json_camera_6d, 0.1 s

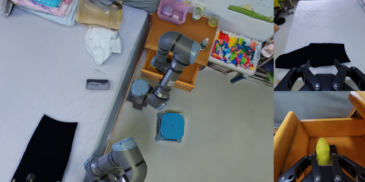R 174 -207 1948, -55 1 83, 32 -92 23, 42. L -587 499 1222, -45 3 89, 34 -92 21, 88. Camera 1718, 0 -22 -98
{"right": {"position": [0.174, -0.207, 1.948], "rotation": [-0.769, -0.392, -0.504, 0.319, -0.920, 0.228], "gripper": 0.042}, "left": {"position": [-0.587, 0.499, 1.222], "rotation": [-0.825, -0.395, -0.403, 0.338, -0.918, 0.206], "gripper": 0.088}}

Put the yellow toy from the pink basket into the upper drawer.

{"right": {"position": [0.174, -0.200, 1.977], "rotation": [-0.770, -0.393, -0.503, 0.321, -0.919, 0.228], "gripper": 0.001}, "left": {"position": [-0.587, 0.499, 1.222], "rotation": [-0.825, -0.395, -0.403, 0.338, -0.918, 0.206], "gripper": 0.088}}
